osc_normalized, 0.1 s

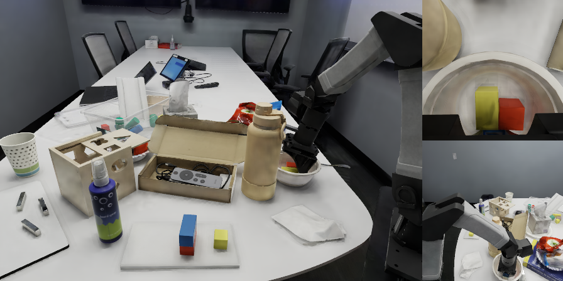R 268 -174 28, 22 14 -96, 45 -89 -3, 25. Camera 111 554 458, 51 -74 -44, -82 -58 3

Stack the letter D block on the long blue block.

[-0.008, 0.000, 0.044, 0.000, 0.000, 0.000, 0.50]
